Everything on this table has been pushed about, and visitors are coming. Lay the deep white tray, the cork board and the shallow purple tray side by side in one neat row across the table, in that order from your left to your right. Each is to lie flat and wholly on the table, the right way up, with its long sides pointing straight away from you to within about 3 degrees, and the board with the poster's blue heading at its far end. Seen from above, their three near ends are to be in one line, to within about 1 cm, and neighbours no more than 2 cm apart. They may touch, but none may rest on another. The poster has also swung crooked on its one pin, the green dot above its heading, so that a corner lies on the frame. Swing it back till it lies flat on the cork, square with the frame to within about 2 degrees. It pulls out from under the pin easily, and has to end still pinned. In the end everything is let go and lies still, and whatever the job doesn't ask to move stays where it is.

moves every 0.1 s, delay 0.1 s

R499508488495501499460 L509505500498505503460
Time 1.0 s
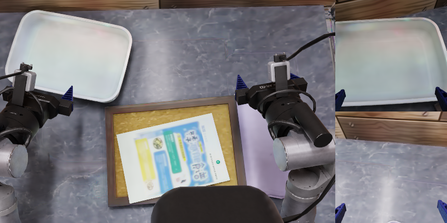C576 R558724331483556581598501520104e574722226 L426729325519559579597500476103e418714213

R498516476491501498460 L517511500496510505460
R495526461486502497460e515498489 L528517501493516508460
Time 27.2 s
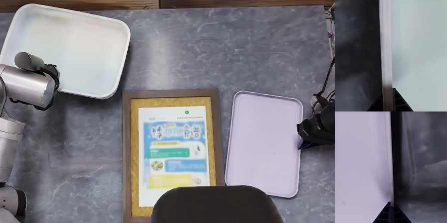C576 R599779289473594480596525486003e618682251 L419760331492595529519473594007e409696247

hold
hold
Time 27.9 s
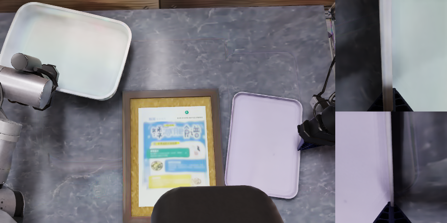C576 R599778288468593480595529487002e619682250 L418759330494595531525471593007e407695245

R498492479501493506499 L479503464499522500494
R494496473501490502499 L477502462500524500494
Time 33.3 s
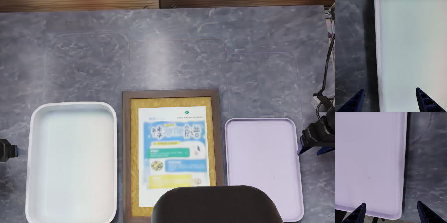C576 R597756282479595475597522503059e626667246 L402742280528595516596471504060e387670208

hold
hold
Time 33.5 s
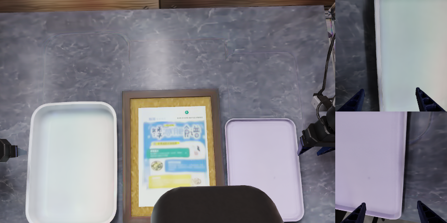C576 R597756282479595475597522503059e626667246 L402742280528595516596471504060e387669208

hold
hold
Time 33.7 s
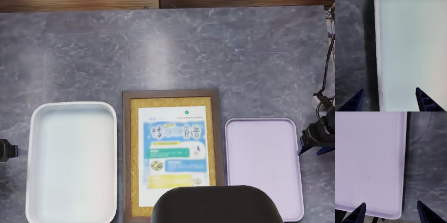C576 R597756282479595475597522503059e626667246 L402742280528595516596471504060e387669208

hold
hold
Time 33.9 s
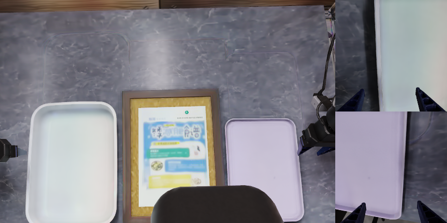C576 R597756282479595476597522503059e626667246 L402742280528595516596471504060e387669208

done
